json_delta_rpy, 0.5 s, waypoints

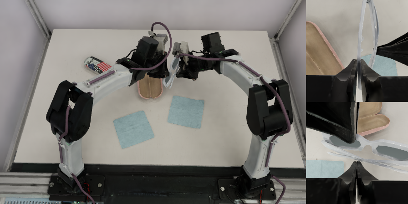R 415 -61 121, 18 81 -56, 98 -18 6, 0. L 418 -15 131, 57 -52 -63, -38 -85 36, 4. Camera -176 17 938, 49 2 -87, 3 -100 -1

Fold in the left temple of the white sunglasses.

{"right": {"position": {"x": 8.7, "y": 4.4, "z": 7.2}, "rotation": {"roll": 1.0, "pitch": -1.3, "yaw": 0.5}}, "left": {"grip": 0.00}}
